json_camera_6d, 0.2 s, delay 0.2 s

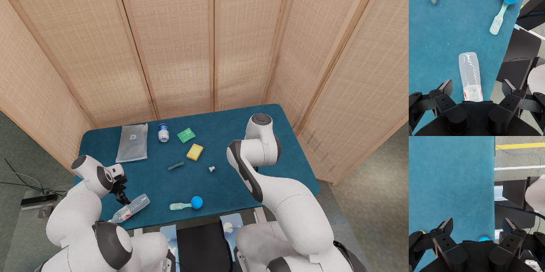R 202 138 1064, 2 60 80, 10 79 -60, 85. L -377 288 1129, 31 58 76, 48 59 -65, 85. Camera 1262, -2 -57 -82
{"right": {"position": [0.202, 0.138, 1.064], "rotation": [0.995, -0.087, 0.046, 0.097, 0.793, -0.601], "gripper": 0.085}, "left": {"position": [-0.377, 0.288, 1.129], "rotation": [0.822, -0.561, 0.098, 0.481, 0.591, -0.648], "gripper": 0.085}}

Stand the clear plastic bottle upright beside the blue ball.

{"right": {"position": [0.202, 0.138, 1.064], "rotation": [0.995, -0.087, 0.046, 0.097, 0.793, -0.601], "gripper": 0.085}, "left": {"position": [-0.407, 0.326, 1.163], "rotation": [0.728, -0.676, 0.116, 0.565, 0.496, -0.659], "gripper": 0.085}}
